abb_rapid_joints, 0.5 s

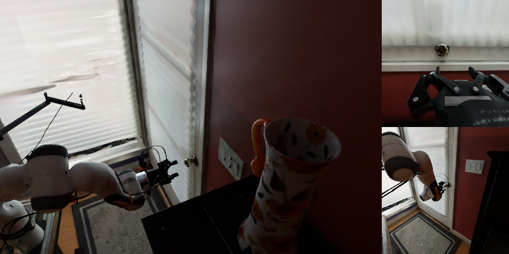R joints -40 51 49 -120 163 117 -118, 732 140 188, 98 21 1, -1 0 100, 88. Camera 551 -798 1178, 20 77 -60, 97 -25 1
MoveAbsJ [-39.9,50.9,48.5,-119.9,163.0,117.4,-118.1], vmax, fine, tool0;
g_MoveTo 88.4;

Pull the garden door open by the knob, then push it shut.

MoveAbsJ [-32.3,62.5,47.6,-107.4,162.6,119.3,-122.8], vmax, fine, tool0;
g_MoveTo 88.2;
